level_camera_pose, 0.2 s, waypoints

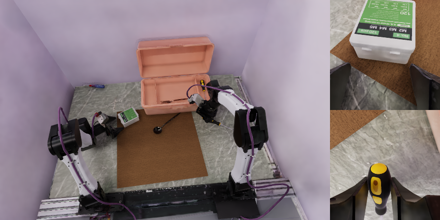R 218 881 516, -28 96 10, 41 3 91, 31. L -296 922 514, 77 15 62, 63 0 -78, 85. Camera 946, -2 84 55, 100 2 0
R555720379472596510541503591031 L426730378577515562563500422085

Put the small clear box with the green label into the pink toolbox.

R554710381472594519565504576000
